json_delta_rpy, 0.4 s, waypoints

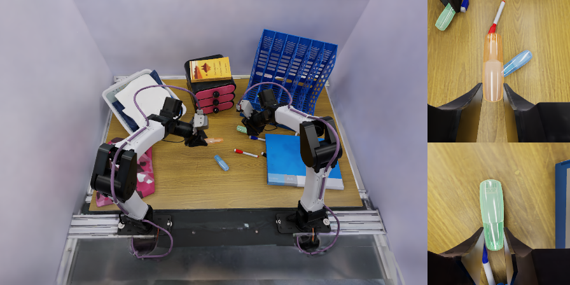R 411 -131 25, 25 51 -82, 89 -45 -1, 23. L 304 69 127, 0 -88 -48, -100 -1 1, 25. Camera -164 42 953, 48 -1 -87, -1 -100 0

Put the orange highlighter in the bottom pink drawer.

{"right": {"position": {"x": -115.7, "y": 2.1, "z": 82.5}, "rotation": {"roll": 0.4, "pitch": -0.2, "yaw": -2.5}, "grip": 0.00}, "left": {"position": {"x": 3.1, "y": 0.0, "z": 4.2}, "rotation": {"roll": -0.2, "pitch": -0.8, "yaw": 0.1}, "grip": 0.00}}
